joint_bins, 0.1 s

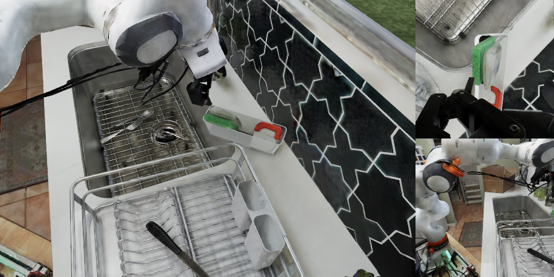R joints -92 34 59 -83 -21 122 57, 543 -526 437, 37 -10 -93, 93 -1 37, 88. Camera 11 -739 920, 59 26 -76, 40 -92 0

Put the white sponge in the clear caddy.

129 127 126 128 129 128 128 254
